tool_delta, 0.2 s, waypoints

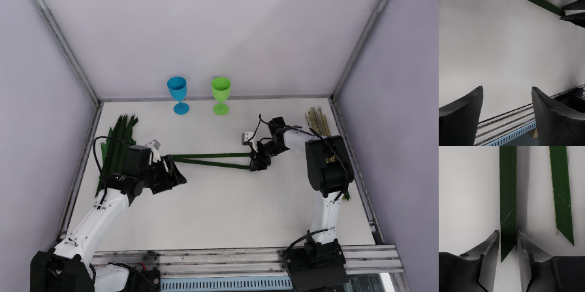R 125 953 527, -73 68 -4, 9 15 99, 21. L -151 817 388, 44 74 51, 83 -55 8, 56. Camera 985, -1 84 55, 100 1 0

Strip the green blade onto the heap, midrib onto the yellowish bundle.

R548464480473512532495 L501526519488505493500
